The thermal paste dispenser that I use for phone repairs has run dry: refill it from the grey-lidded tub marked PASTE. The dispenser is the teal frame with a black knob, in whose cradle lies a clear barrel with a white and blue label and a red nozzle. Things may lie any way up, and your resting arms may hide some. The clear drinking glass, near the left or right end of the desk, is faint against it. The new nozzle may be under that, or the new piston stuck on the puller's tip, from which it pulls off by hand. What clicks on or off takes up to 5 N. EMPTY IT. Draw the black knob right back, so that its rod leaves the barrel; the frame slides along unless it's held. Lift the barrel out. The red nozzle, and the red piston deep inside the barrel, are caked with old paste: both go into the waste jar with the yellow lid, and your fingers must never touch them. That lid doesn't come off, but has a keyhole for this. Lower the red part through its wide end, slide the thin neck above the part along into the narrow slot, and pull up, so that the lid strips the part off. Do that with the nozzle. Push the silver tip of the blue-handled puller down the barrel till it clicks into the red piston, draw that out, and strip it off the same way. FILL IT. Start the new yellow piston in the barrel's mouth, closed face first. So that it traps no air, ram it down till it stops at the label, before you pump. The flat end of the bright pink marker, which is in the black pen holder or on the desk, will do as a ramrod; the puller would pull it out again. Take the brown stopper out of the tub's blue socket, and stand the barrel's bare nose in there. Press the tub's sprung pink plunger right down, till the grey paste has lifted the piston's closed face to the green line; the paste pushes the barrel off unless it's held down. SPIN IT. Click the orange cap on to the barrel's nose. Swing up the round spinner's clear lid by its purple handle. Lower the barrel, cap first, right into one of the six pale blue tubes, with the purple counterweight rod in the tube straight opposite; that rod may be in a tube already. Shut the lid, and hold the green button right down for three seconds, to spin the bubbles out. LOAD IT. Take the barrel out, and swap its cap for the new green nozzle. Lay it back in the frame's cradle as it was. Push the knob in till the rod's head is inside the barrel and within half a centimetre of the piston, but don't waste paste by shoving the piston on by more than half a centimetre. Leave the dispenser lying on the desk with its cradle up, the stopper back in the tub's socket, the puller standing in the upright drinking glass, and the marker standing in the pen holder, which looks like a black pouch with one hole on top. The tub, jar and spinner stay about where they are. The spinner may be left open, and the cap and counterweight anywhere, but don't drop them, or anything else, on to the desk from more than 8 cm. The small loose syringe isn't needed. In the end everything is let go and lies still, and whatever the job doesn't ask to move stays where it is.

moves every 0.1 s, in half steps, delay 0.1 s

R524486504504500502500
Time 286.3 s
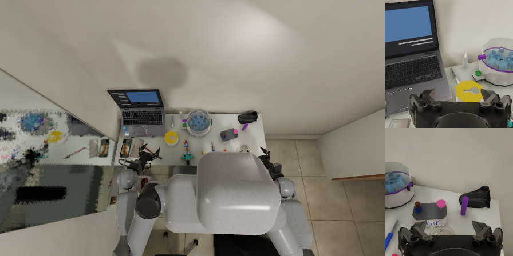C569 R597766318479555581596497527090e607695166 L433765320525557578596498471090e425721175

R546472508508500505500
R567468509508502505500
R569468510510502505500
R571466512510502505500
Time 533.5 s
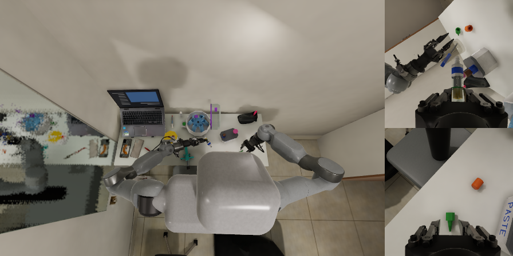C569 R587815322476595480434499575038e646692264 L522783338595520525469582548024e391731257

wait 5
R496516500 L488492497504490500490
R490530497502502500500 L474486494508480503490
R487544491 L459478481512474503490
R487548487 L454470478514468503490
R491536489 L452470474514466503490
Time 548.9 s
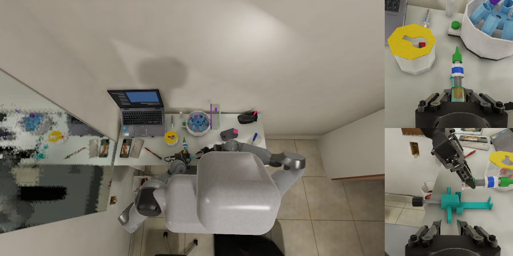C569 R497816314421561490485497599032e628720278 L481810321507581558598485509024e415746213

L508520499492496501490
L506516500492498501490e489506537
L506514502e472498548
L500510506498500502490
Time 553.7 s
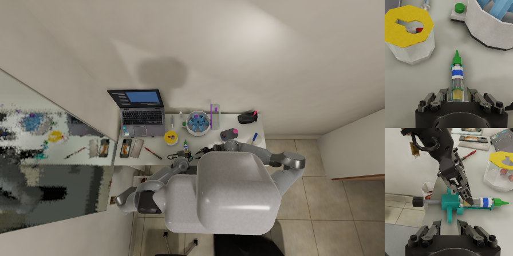C569 R497816314421561490485497599032e628720278 L483819321503587550598488514038e406745233

L502446470494518479500
L507460466492522477500
L503476458485522481500e428424516
L502478456483520483500e438426527
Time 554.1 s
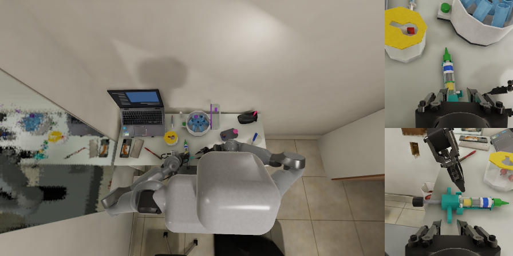C569 R497816314421561490485497599032e628720278 L485808313525587542596472502038e392733233

L502484452479520490500
L502490446474518496500
L504496450474508504505
L502506452473500512505e508514545
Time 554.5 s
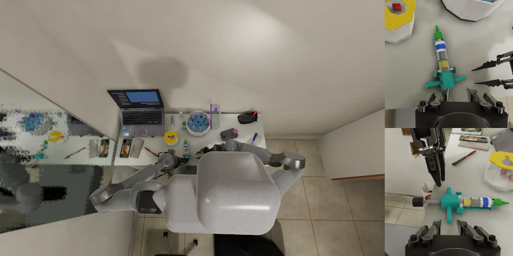C569 R497816314421561490485497599032e628720278 L485806301534591521594466496038e385724238

L512502471485500507500e500502548
L506506480489496509500
L500514470485492515500
L510512471487492511500
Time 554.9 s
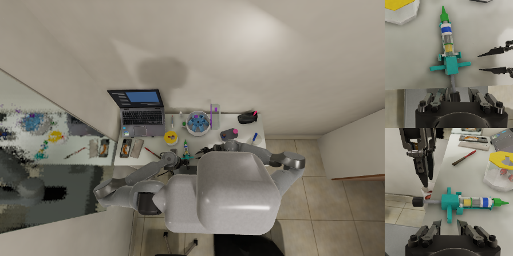C569 R497816314421561490485497599032e628720278 L485807294526596510596474503042e386727244

L507506485494496506500e501498534
L503508488494496506500e495490540
L497512490495496508500
L503512486496494506500
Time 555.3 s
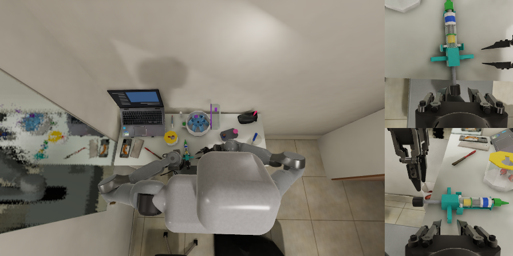C569 R497816314421561490485497599032e628720278 L486809290520598505598479508042e389729250

L503510488496494506500
L503510490496496504500e502498526
L503510488496496504500e500494530
L496508494496496506500
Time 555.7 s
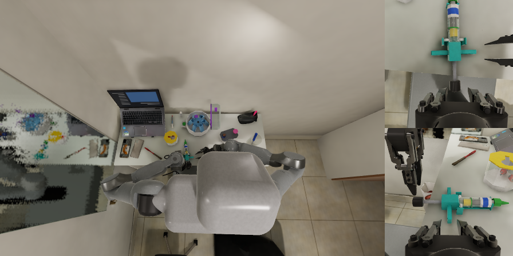C569 R497816314421561490485497599032e628720278 L486811288517599503598483512042e390731252

L499508490496496506500
L502504496
Le497496510
Le495492510
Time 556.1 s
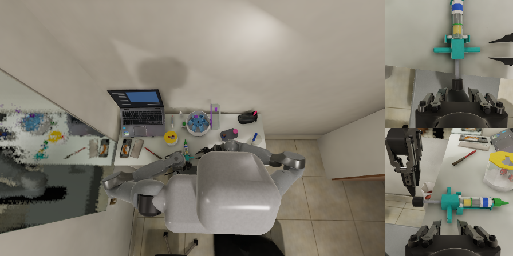C569 R497816314421561490485497599032e628720278 L486812287514599501598486515042e391732254

hold
hold
hold
R488510501 L502518498
R476520500 L504534498
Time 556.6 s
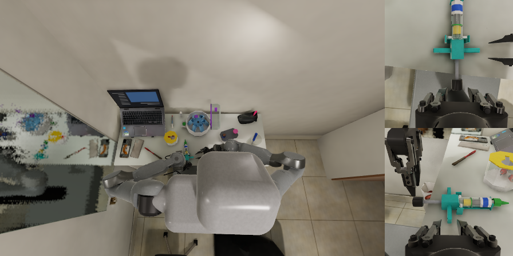C569 R496817314421561490485497599032e628720279 L486813287514599501598486515042e391731255

R466526495 L504542498
R469526491 L506540496
R475522492 L504532496e505502512
R482516495 L504524494e501498514
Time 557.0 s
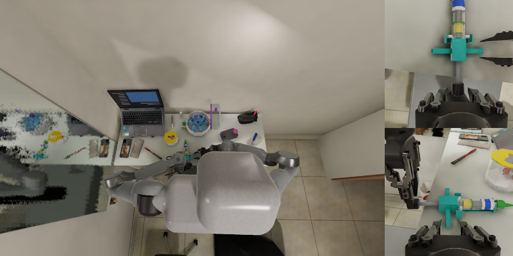C569 R491821314421561491485496599032e624724281 L487820287514599501598486515042e392733255

R486512495 L502516502
R492506495500500500468 L500510502500500500460
R498504496500500500468 L502502502500500500460
R500502496500500500480 L502500502500502500470
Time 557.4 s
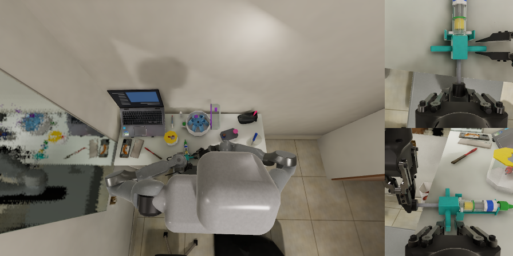C569 R488823314421561491485496599015e622726282 L487823287514599500598486515028e393733256

R500502498500500500491 L502500500500502500476
R500502500500500500491 L502498500500500500476
R502500498500500500491 L502498500500500500476
R502502498 L502500506
L501500512
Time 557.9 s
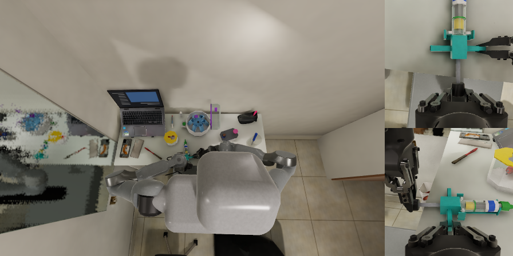C569 R488823313421561491485496599010e622726282 L487823287514599500598487515025e393733257

L501498512
L501498514
L501498516
L498498520e496490520
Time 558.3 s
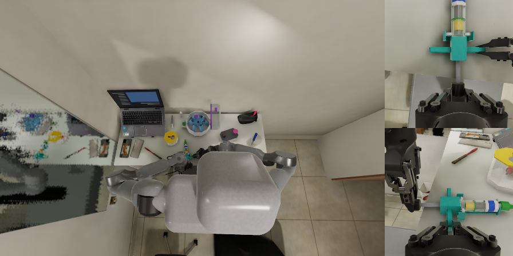C569 R488823314421561491485496599010e622726281 L487823288513599499598487515025e393733258

L498498520e496490522
L499498516
L501498510
L501498508
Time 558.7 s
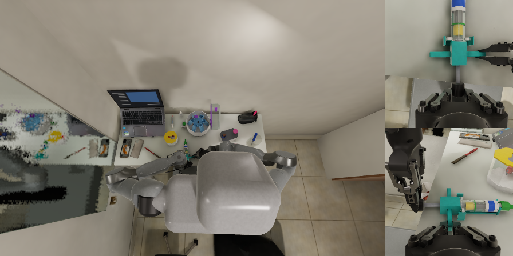C569 R488823314421561491485496599010e622726281 L487823290513599499598487514025e393732260

L499498508
L499498508
L501498508
L502498506
L500498504
L500500504
L502500504
L502500506
L499500508
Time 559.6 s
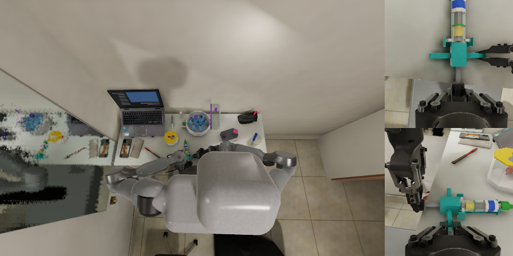C569 R488823314421561491485496599010e622726281 L487823290514599500598487515025e393732260

L500500506
hold
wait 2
R500500500500500500521 L500500500500500500520
R500500500500500500521 L500500500500500500520
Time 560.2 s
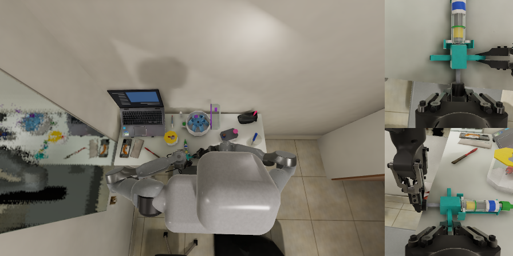C569 R488823314421561491485496599011e622726281 L487823291514599500598486515025e393732260

R500498500500500500517 L500500498500500500517
R498496506502500500505 L501502492498502500505
R498496506 L501502492
R498496506 L501502492
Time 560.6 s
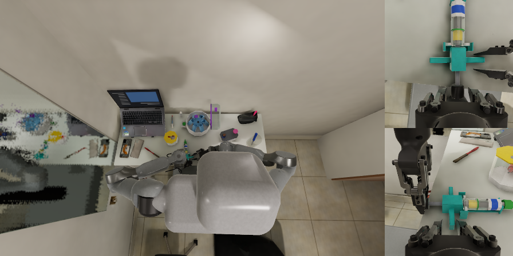C569 R489824313421561490485497599029e622726281 L487823292514599501598486515043e393732261

R498496504 L500502494
R508474505 L498476496
R520452506 L496450496
R544450507 L473442506
